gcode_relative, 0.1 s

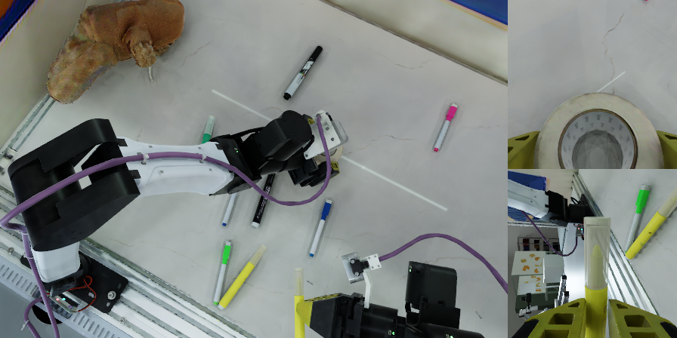R 149 -86 125, -27 90 -33, 24 -26 -93, 14. L 433 1 46, 64 -49 -59, -62 -79 -1, 68. Camera 148 2 758, 24 13 -96, 48 -88 0

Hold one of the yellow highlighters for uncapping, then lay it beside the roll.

T1 G91 G1 X-0.4 Y-0.2 Z0.1 A0.1 B0.3 C0.0 S0.0
T2 G91 G1 X1.9 Y1.6 Z-7.7 A-0.2 B-0.3 C0.8 S27.4
